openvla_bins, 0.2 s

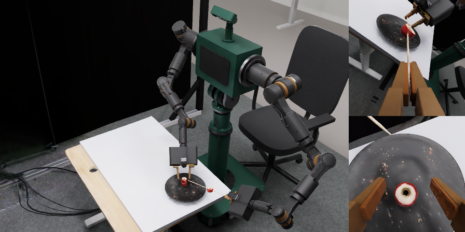R 48 304 1821, 2 98 -19, -100 2 -3, 48. L 241 367 1635, -58 -2 81, 50 -80 34, 1. Camera 1343, 0 -83 -56

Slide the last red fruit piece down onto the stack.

129 127 126 125 125 127 167 128 128 128 128 128 128 0
